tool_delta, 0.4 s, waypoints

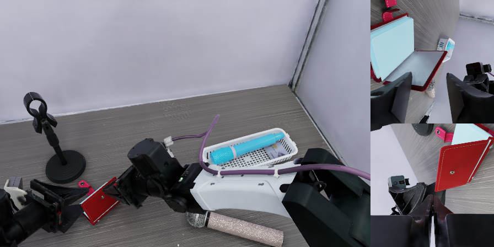R -168 617 370, -67 58 47, 48 82 -33, 0. L -244 655 363, 44 38 81, 19 -92 33, 49. Camera 741, 0 73 68, 100 -1 0

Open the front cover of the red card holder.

R501500509499505504500 L482500492501499499499
